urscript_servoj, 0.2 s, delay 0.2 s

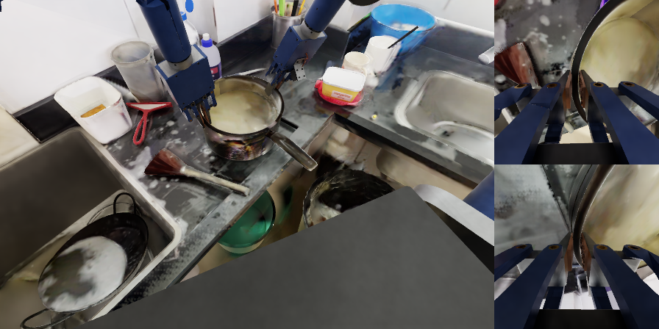R joints 14 16 -118 -81 -64 52, 487 -285 115, 32 23 -92, -21 96 17, 9. L joints -26 94 -44 71 -80 99, 441 -82 118, 20 -12 -97, 22 -96 17, 9. Torso joints 20. Base. Head -21 55. Camera 17 -23 513, 54 -21 -81, -38 -92 -1
servoj([0.2507, 0.2735, -2.0670, -1.4206, -1.1197, 0.9067]) # right
rq_move(224) # right
servoj([-0.4460, 1.6387, -0.7697, 1.2429, -1.3896, 1.7293]) # left
rq_move(224) # left
set_torso([0.020])
set_base([0.000, 0.000, 0.0000])
set_head([-0.3667, 0.9609])

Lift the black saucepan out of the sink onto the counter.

servoj([0.2382, 0.2776, -2.0683, -1.4317, -1.1119, 0.9139]) # right
rq_move(255) # right
servoj([-0.4392, 1.6387, -0.7771, 1.2517, -1.3815, 1.7234]) # left
rq_move(255) # left
set_head([-0.3655, 0.9599])
